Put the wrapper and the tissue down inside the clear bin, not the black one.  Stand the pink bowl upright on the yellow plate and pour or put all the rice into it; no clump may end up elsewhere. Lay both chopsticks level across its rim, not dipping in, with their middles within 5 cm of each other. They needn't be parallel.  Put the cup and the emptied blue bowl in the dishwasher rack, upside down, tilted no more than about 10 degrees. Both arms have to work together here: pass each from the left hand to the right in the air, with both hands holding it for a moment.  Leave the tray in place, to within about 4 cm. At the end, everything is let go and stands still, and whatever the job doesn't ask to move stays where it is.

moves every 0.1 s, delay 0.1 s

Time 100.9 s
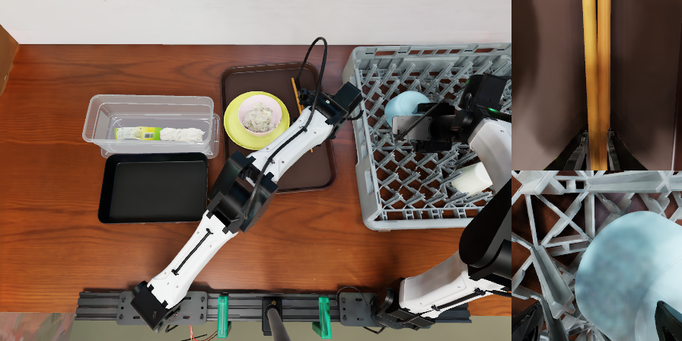C570 R600674341493589546497454589068 L535693348495593537599500513012

R505455497502502496500 L507429505509500491490
R506456502505501495500 L509430508510500490490
R508447505508501495500 L501419507512500489490
R508456506507501495500 L501426508512500490490
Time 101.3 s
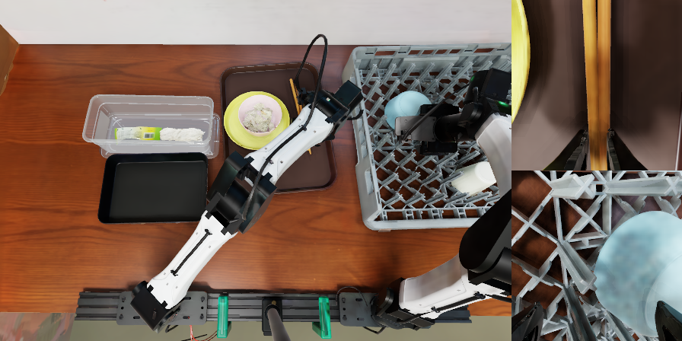C570 R600670337493592540498460592069 L533690346494594535599502513012

R507453503507501495500 L492422505512500490490
R506454502507501496500 L479435502510499492490
R506453502507501496500 L465446498507499495490
R506457504508501495500 L465452500506499496490
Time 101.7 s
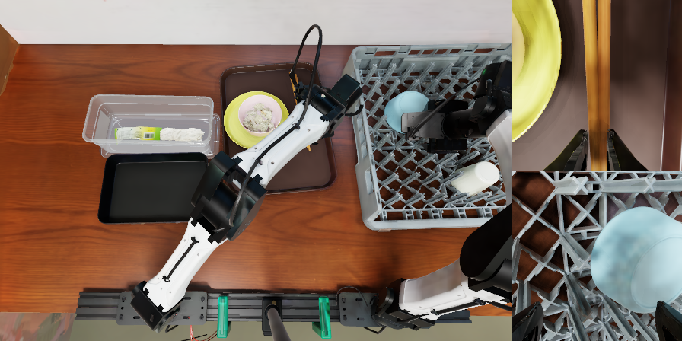C570 R600663335494592539498461592069 L530680344497593537599498513012

R505465506507501496500 L464457500506499496490
R504472505506501496500 L464460498506500496490
R505475506506501496500 L467460497506500496490
R505476506506501496500 L471459500507500495490
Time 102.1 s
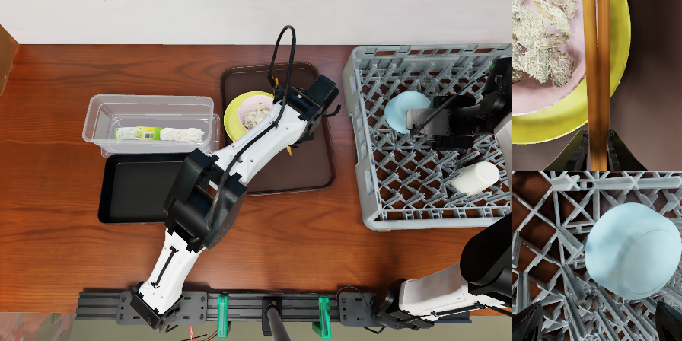C570 R601659335494591540497459591069 L517679340494594534599501514012

R504476506506501496500 L476461501508500495490
R505476506506501496500 L479463501507500495490
R504479504505501497500 L482464503507500496490
R502486503504501498500 L487464505508500495490
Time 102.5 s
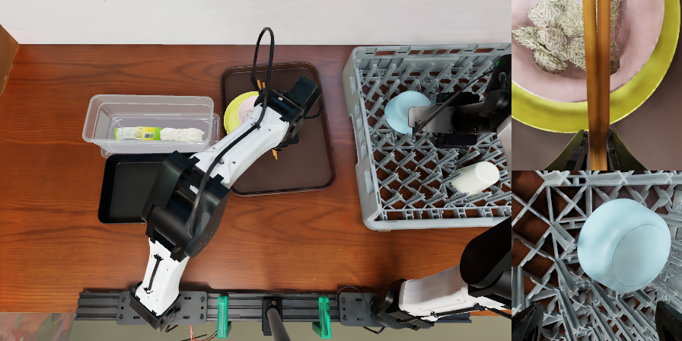C570 R601655336496590543497457590069 L508679337493595532599502514012

R501495501 L491467507509500495490
L494470507509500495490
L495472507508500495490
L495474506508499495490
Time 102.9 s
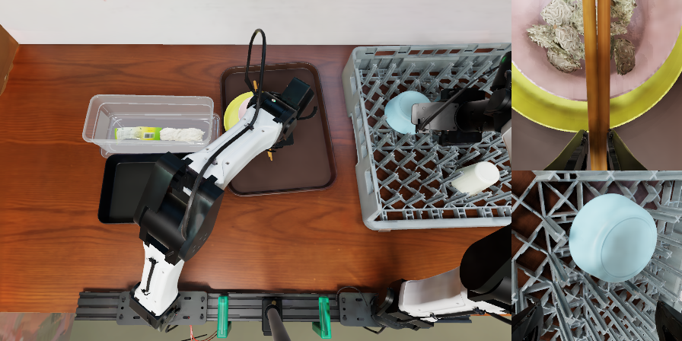C570 R602653337498589545496455589069 L506679337494594532599502513012

L494476506507499495490
L494477505507499496490
L494476505506499496490
L495476505506499496490
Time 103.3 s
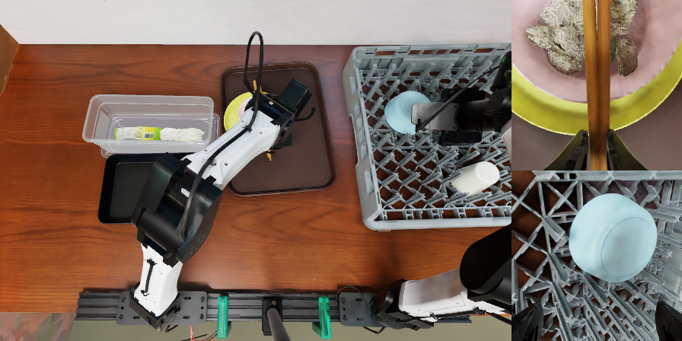C570 R602653337498589546497454589069 L506680337494594534599501512012

L495475506506499496490
L495475506506498496490
R499502499 L495475506506498496490
R499502499 L496475506506498496490
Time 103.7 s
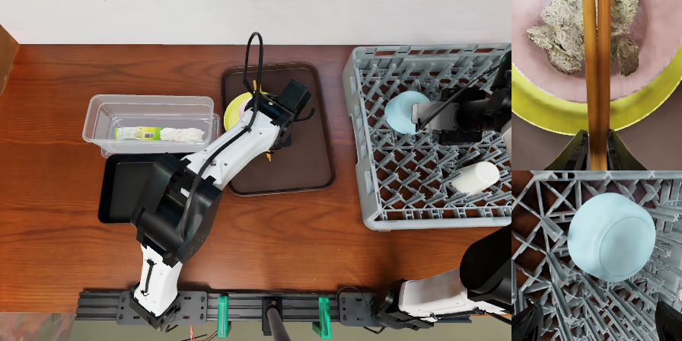C570 R602653337498589546497454589069 L505680336494594534599502512012

R499502499 L498475506506499496490
R499502499 L501477506506499496490
R499502499 L502483504505500497490
R499502499 L501492502
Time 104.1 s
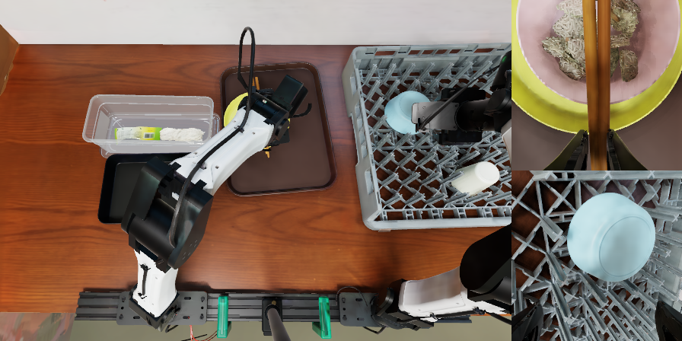C570 R602653337498589546497454589069 L504675338497593538599498513012

R499502499
R499502499
hold
hold
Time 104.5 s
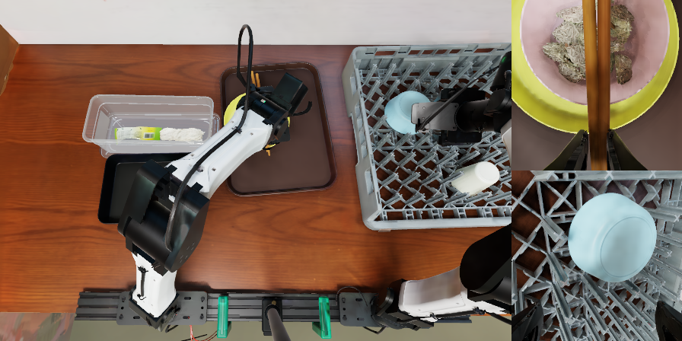C570 R602653337498589546497454589069 L504673338498592539599497513012

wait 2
L499507501
L499511502
L498514502
L498514501
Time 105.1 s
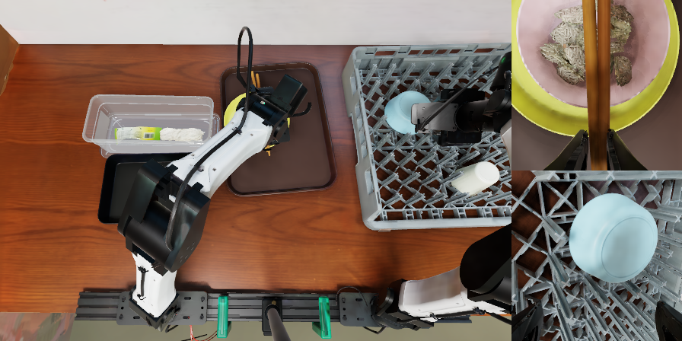C570 R602653337498589546497454589069 L505674338498592540599496513012

L498515501
L499516500
L499518500
L498520499497500502490
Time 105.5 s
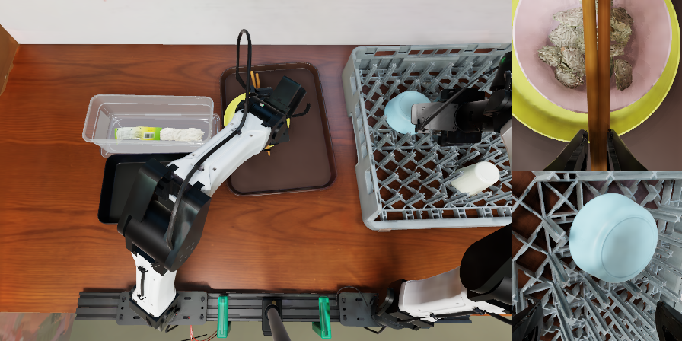C570 R602653337498589546497454589069 L505676339499591541599495513012

L498519498497500502490
L498518498497500502490
L498517498497500502490
L498515499497500502490
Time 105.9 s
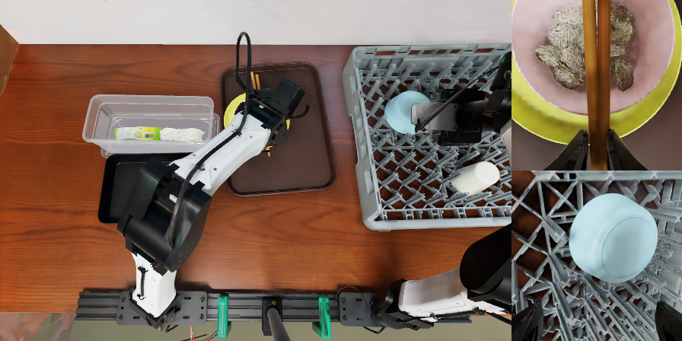C570 R602653337498589546497454589069 L505677339499591541599495513012

L498514499497500502490
L499514499497500502490
L499512499497500502490
L500507500
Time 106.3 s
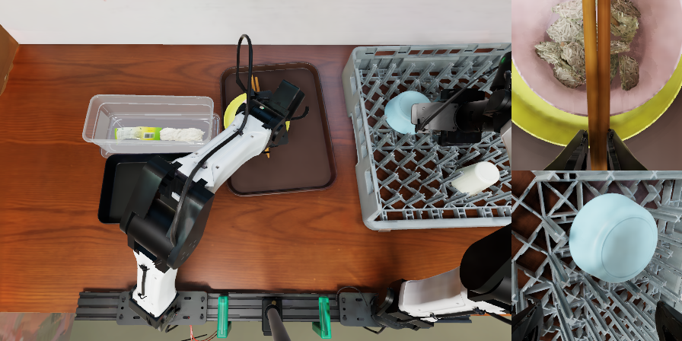C570 R602653337498589546497454589069 L504680339498592540599496514012

hold
hold
hold
L501501501500500500529
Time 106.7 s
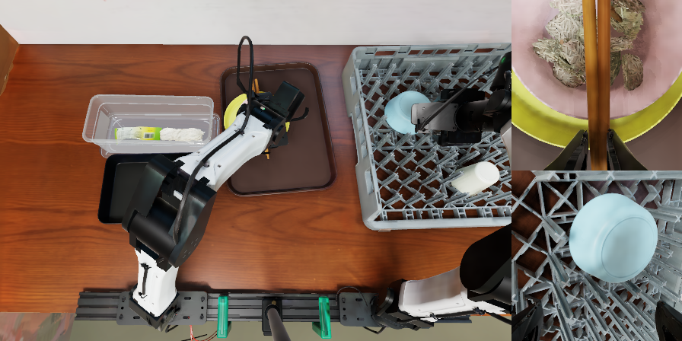C570 R602653337498589546497454589069 L504680339498592539599497514012

L500501501500500500529
L500500501500500500520
L501496501
L501494501
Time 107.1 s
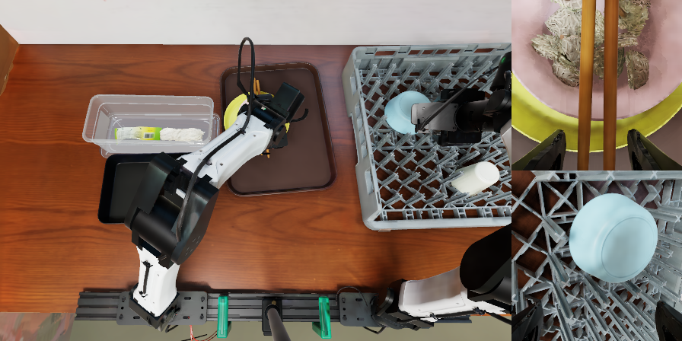C570 R602653337498589546497454589069 L504682338497593538599498514039

L501494501
L502483501
L501472501
L497457502504503498500
L492447502506506498500
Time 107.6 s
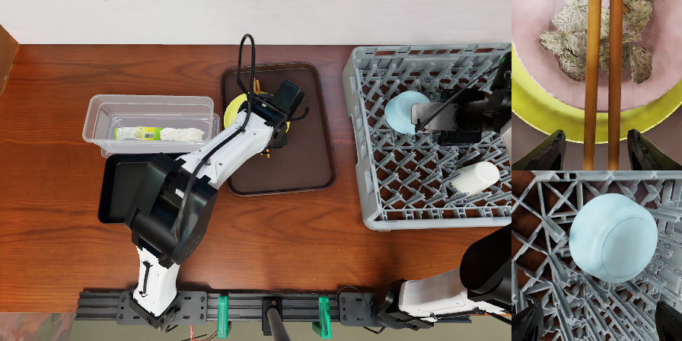C570 R602653337498589546497454589069 L503680337495593535599500514039

L478443499509512497500
L469443497513518496500
L462455490512521498500
L462470484508522501500
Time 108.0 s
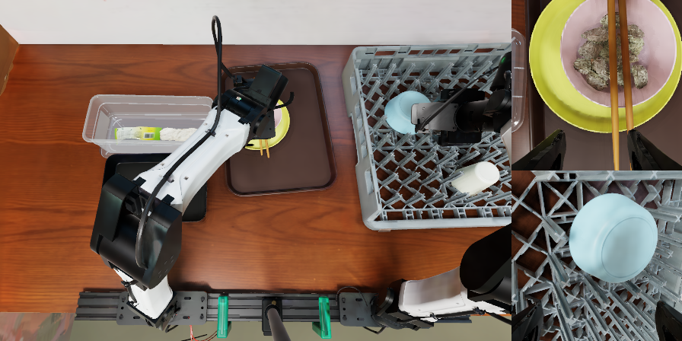C570 R602653337498589546497454589069 L495664338502589545600496504039

L473482484505520502500
L475484484505521502500
L476483486506521501500
L477482486506519500500
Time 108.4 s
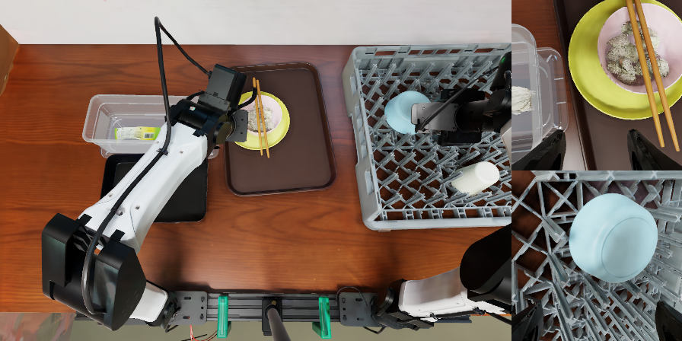C570 R602653337498589546497454589069 L483657335509586550599498487039

L482483488506518500500
L488487488505516499500
L491491489504514499500
L494492490504512499500
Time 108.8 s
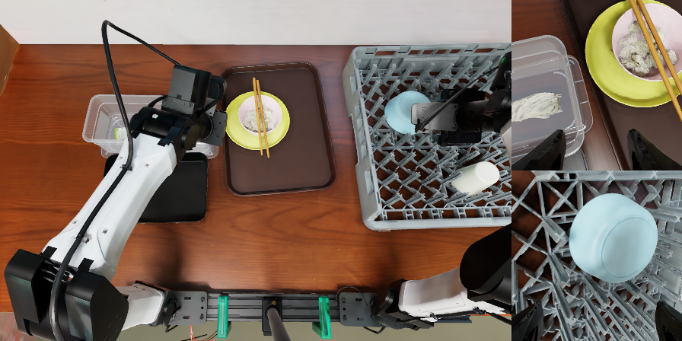C570 R602653337498589546497454589069 L475651334515584553596499473039

L497494491503509499500
L498494491503508499500
L498495491502507498500
L496495491502507498500
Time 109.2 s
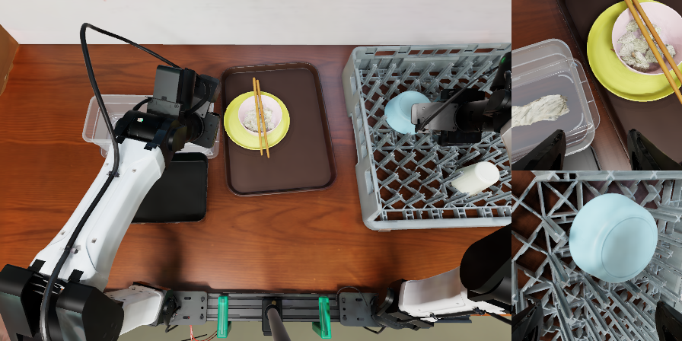C570 R602653337498589546497454589069 L472649333519582554594501466039

L496495491502506498500
L497496491502506499500
L500497491501505499500
L501499491501504499500
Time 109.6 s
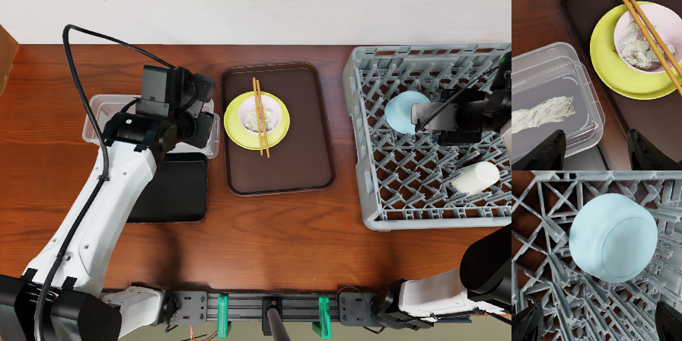C570 R602653337498589546497454589069 L470648332521581555593501463039

L502500492500503498500
L502500492
L502500493
L503500493
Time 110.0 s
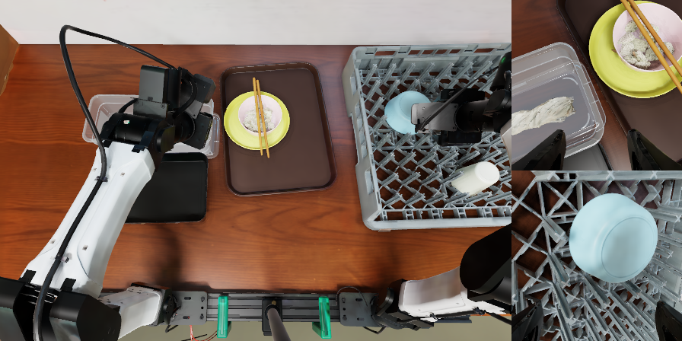C570 R602653337498589546497454589069 L470648332522581554592501461039

L502499494
L501500497
L501500498
hold
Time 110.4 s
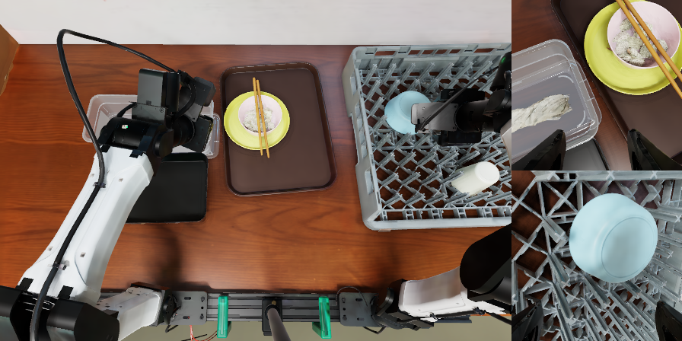C570 R602653337498589546497454589069 L470648330524581554592500460039

hold
hold
hold
hold
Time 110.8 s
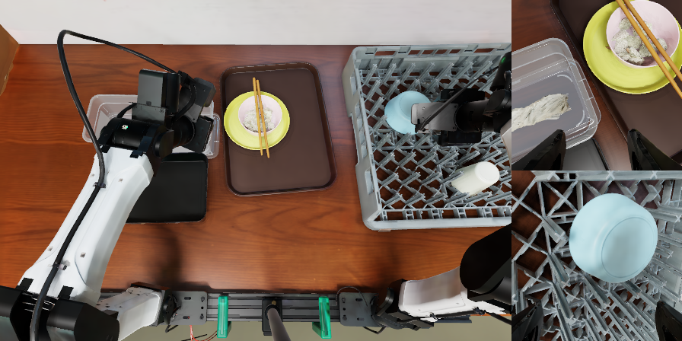C570 R602653337498589546497454589069 L471648330524581554591500460039

hold
hold
hold
hold
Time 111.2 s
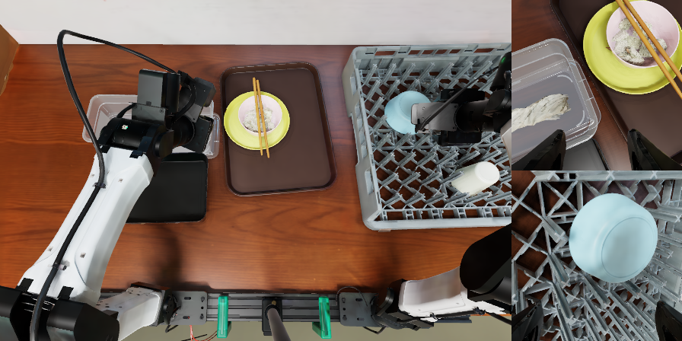C570 R602653337498589546497454589069 L471648330524581554591500460039

hold
hold
hold
hold
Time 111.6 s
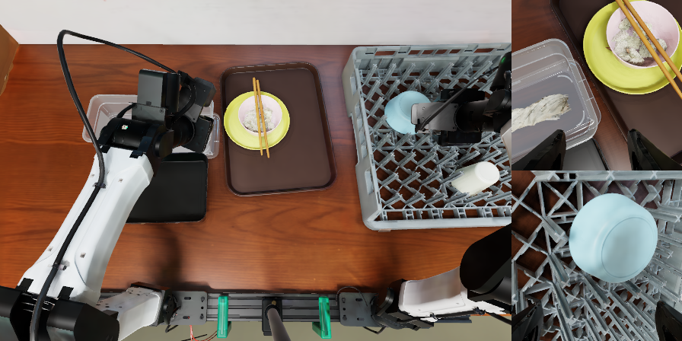C570 R602653337498589546497454589069 L471648330524581554591500460039

done
